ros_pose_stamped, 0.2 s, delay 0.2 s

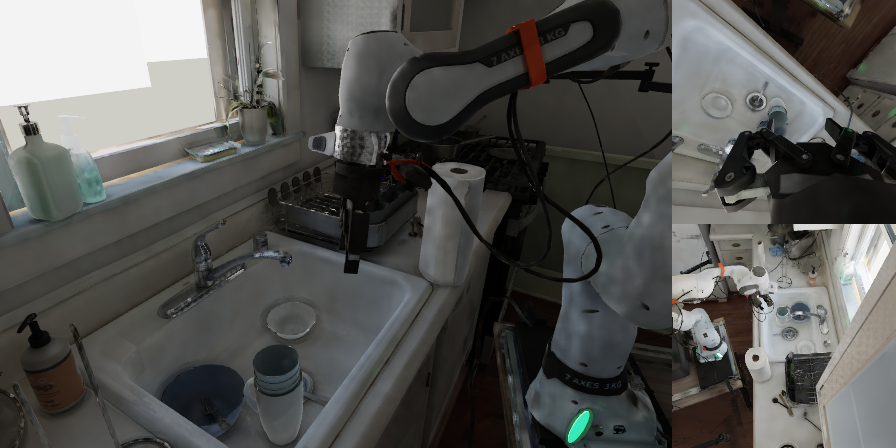R 414 66 232, 7 16 -99, -31 94 13, 84. Camera 292 621 582, 22 -87 -44, -97 -25 0
pose: {position: {x: 0.4138, y: 0.0657, z: 0.2321}, orientation: {x: -0.156, y: 0.984, z: 0.073, w: 0.047}}
gripper: {position: 0.0844}

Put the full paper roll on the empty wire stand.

pose: {position: {x: 0.4181, y: 0.0106, z: 0.2475}, orientation: {x: -0.095, y: 0.990, z: 0.069, w: 0.079}}
